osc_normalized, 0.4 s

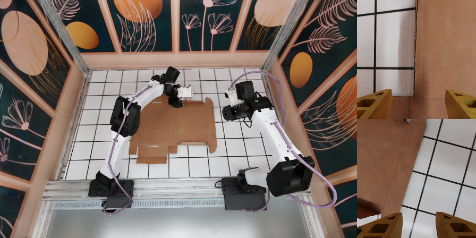R 292 -246 190, 42 12 -90, 28 -96 0, 30. L 453 -28 72, 18 -47 -86, -98 1 -21, 49. Camera -167 2 965, 49 -1 -87, -2 -100 0

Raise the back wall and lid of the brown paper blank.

[0.002, 0.001, 0.000, -0.001, 0.005, 0.000, 0.35, -0.001, -0.003, 0.000, 0.001, -0.004, -0.002, -0.08]
